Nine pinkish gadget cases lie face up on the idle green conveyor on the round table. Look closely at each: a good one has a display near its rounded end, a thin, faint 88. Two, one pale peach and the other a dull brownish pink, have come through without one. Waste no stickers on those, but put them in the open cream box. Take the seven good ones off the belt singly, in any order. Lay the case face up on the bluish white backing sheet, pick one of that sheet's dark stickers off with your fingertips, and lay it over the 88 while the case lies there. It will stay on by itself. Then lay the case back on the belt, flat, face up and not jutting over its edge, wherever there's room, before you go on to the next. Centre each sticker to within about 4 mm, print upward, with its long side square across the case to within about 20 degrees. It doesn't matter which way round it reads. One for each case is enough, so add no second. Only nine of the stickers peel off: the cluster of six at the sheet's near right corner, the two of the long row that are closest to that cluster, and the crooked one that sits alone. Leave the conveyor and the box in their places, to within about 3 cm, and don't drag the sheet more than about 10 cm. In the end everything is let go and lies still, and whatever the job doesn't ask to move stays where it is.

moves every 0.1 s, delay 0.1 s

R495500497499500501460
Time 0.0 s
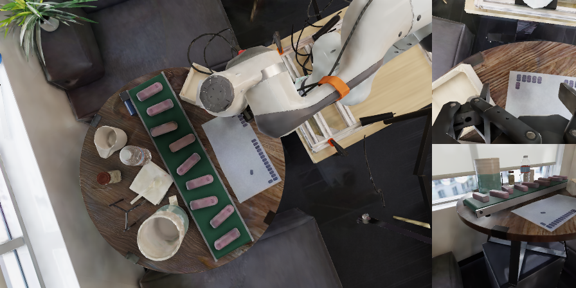C585 R515703301523595522558504419084e607630336

R491500494499501501460
R477500486497501503462
R465500478496502505471
R448499467494504507480
R438499459492505507489
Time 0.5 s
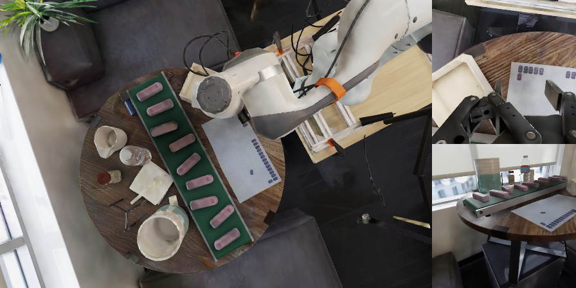C585 R509703298519596520558505419051e605629334

R430500453491506508500
R426502452491507508500
R425510452491507508500
R426518452491507507500
R433528457492506506500
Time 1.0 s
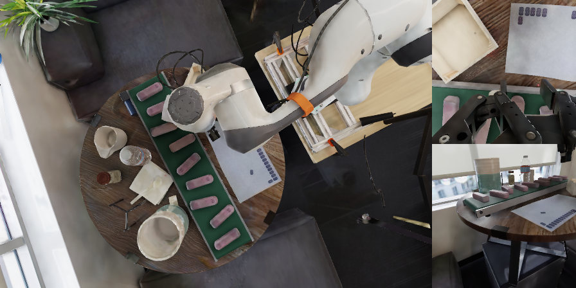C585 R488704284508599510554504416044e592629328

R440535462493506506500
R454531471495505504500
R467523478496504503500
R480510486497503501500
R488501491497503501500
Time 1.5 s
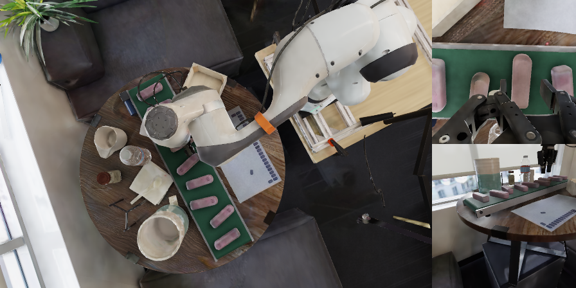C585 R468717272501600503550502414044e576633320

R493496493497502501500
R496495495498502501500
R497496496
R498497496
R498498497
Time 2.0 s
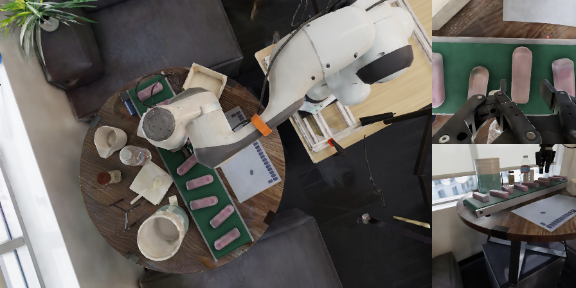C585 R466717271500600502550501413044e575633320

R498499498
hold
hold
hold
hold
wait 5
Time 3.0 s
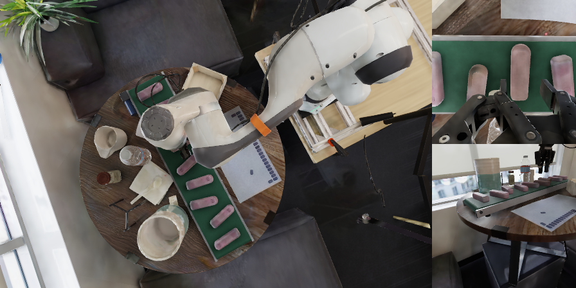C585 R465717270500600500549500413044e574633319

hold
R500504498
R500507497
R500517497
R500526498
R502534500
R503538501
R505531502
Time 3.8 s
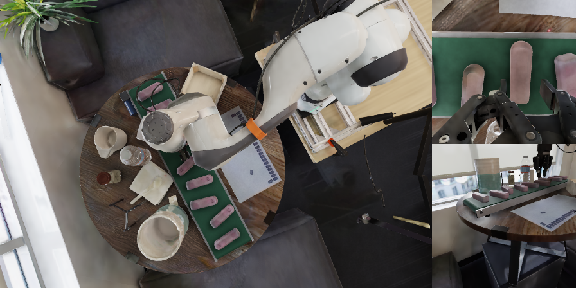C585 R464724269500600501549501413044e572634318

R505523502
R505512502
R505505502
R505501502
R505500502
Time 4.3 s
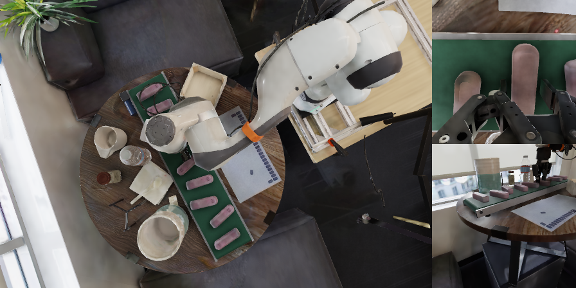C585 R464731269500600501549501413044e571635317

R505500503
R505499503
R504498502
R503498502
R502498501
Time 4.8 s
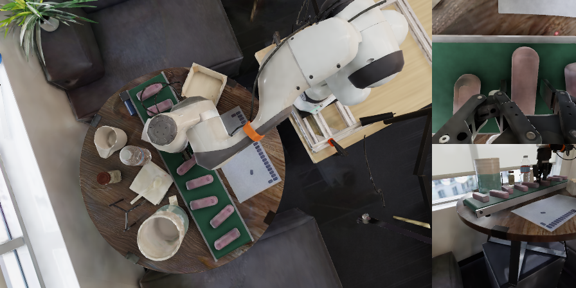C585 R465731269500600501549501413044e571634318

hold
hold
hold
hold
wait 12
R499501500500500499460
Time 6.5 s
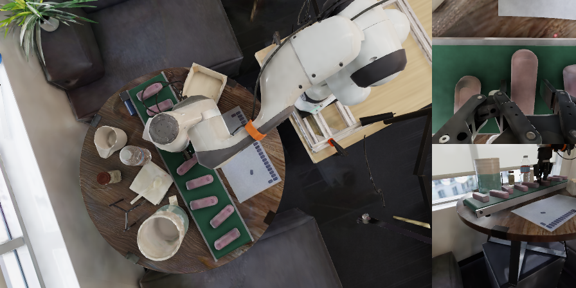C585 R466731269500600501549500413044e572634318

R499501500500500499460
R499500500500500500460
R499499499500500500468
R499499499500500500472
R499499499500500500472
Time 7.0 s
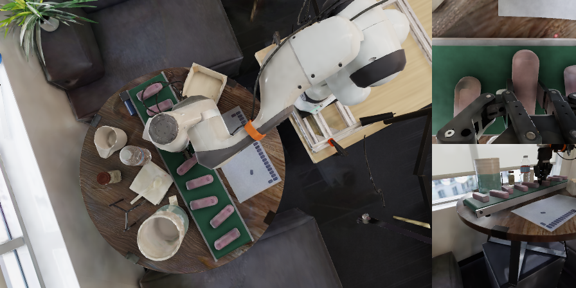C585 R466731269500600501549500413029e572634318

R499499499500500500472
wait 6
R501494501
R501489501
R501476502
R503465504500499499490
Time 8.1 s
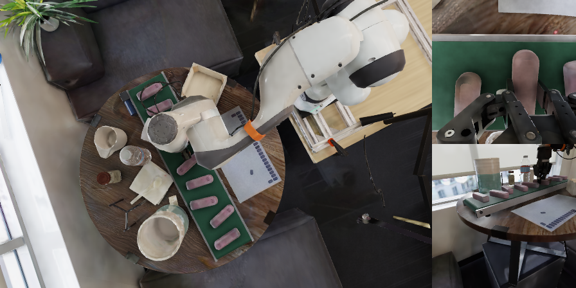C585 R465730269499600500549500413029e572634318

R508465515500495499490
R512469525500491499490
R518480545500484499490
R523489561500479498490
R529497576500474498490
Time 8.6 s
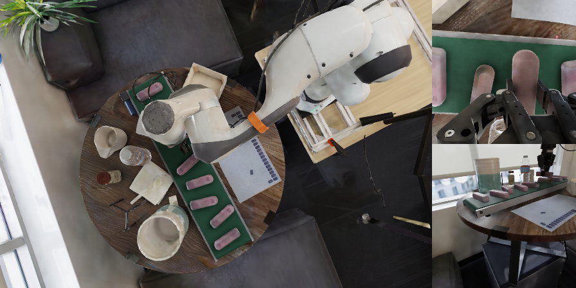C585 R464720275499600500556501417029e576633321

R534500584500471499490
R537500586500470499490
R538499585500469500490
R535499577500471501490
R533500569501473501490
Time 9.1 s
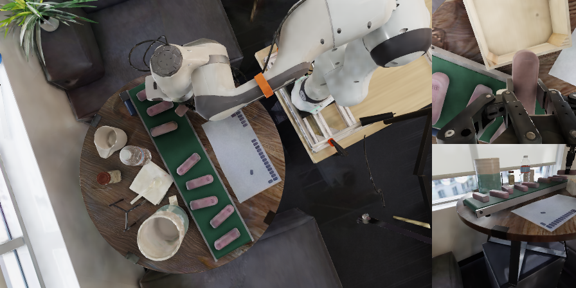C585 R471719305501600499581498441029e586630329

R527504551501479501490
R522508536502484501490
R516508521502489501490
R511507511502492502490
R507504507502495502490
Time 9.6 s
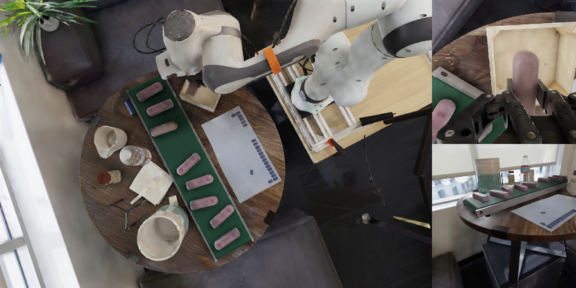C585 R477720320502600498590497457029e593629334

R505502506502496503490
R504501506502497503490
R504501506502497503490
R505501505501497502490
R504500503
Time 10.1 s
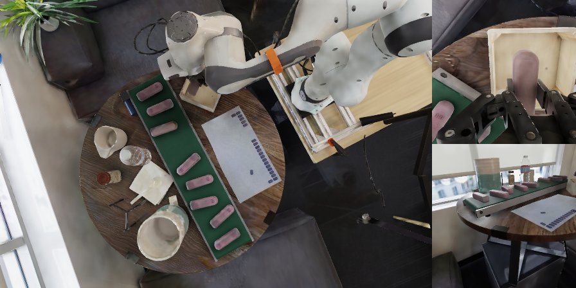C585 R478721322501600500592499460029e595629334

R502500501
hold
hold
hold
hold
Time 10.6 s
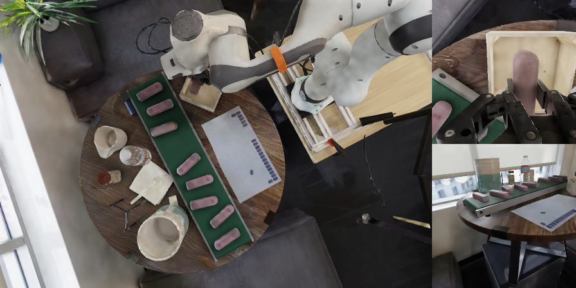C585 R479721322500600500593500462029e597629335

hold
hold
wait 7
R499498500
R499498500
hold
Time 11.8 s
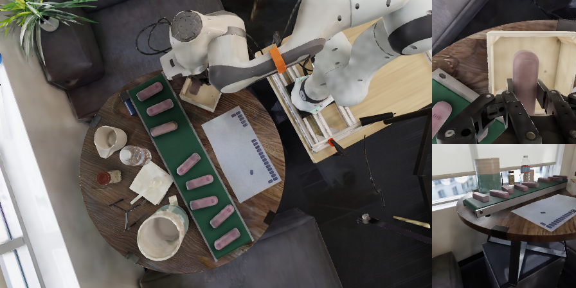C585 R479721322500600500593500462029e596629335

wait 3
R501504501
R501507501
R501518501
R501529501
R501539500
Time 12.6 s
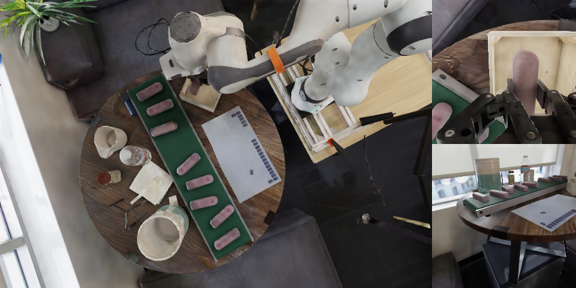C585 R478723322501600500592500462029e595629335

R502545500
R503538500
R503530500
R503518499
R503510499
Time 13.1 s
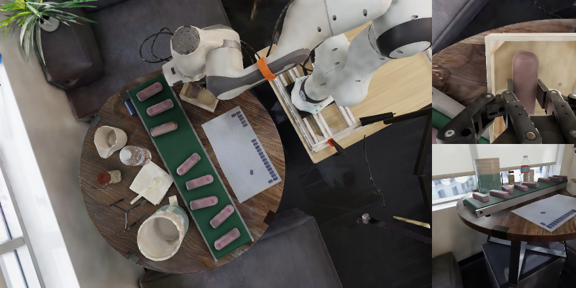C585 R478736323501600501592499462029e590629333

R503504499
R503502499
R504502499
R504502499
R504501498
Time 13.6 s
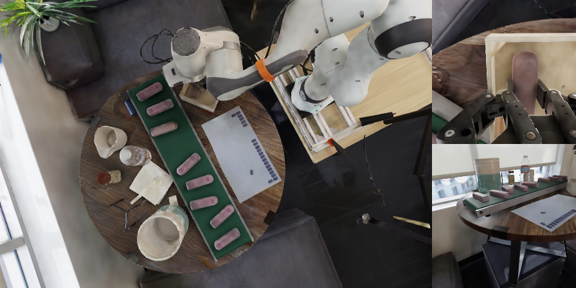C585 R478737323501600501592500461029e590630333

R504500498
R503499498
R503498498
R502498498
R501499499
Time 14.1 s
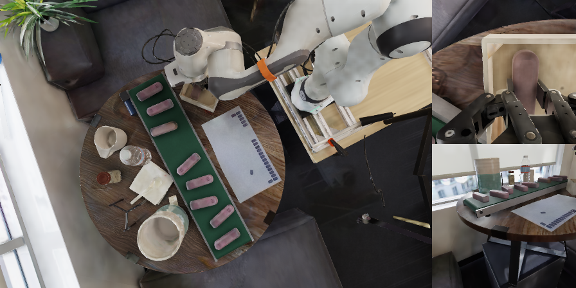C585 R479738323500600501593500462029e590629333

hold
hold
hold
hold
R499500500500500500514
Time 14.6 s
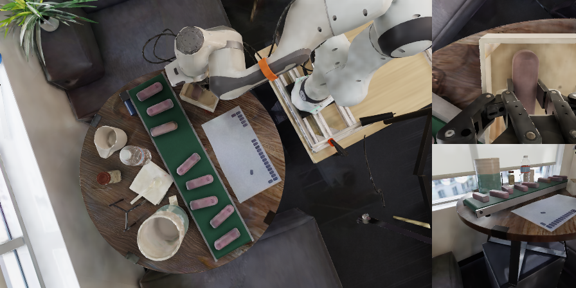C585 R479738322500600500592500462029e591629334

R499500500500500500510
R499500500500500500510
hold
hold
hold
